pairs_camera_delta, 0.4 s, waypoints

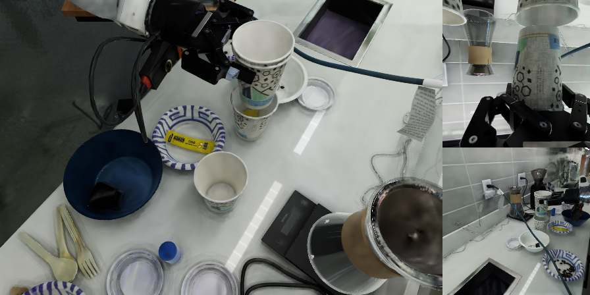R 63 -134 427, 90 43 -4, 40 -80 44, 82. Camera 540, 0 -46 -89

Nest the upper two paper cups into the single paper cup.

position x=-2 y=-16 z=-19 rotation rx=+1.6 ry=-0.1 rz=-1.1 grip=+1
